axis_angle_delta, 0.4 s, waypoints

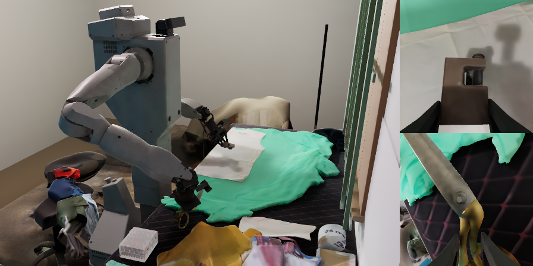R 390 -461 93, -18 46 -87, 76 -49 -42, 23. L 319 280 85, 70 -27 -67, -35 -94 2, 48. Camera 885 -1651 879, -33 88 -34, 94 35 0

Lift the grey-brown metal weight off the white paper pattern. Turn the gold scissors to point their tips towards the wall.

right position: -3.9 2.1 -1.4; rotation: -0.29 -0.20 -0.94 29.9; gripper: 0.0
left position: 1.9 -9.8 0.3; rotation: -0.01 -0.05 -1.00 20.6; gripper: 0.5
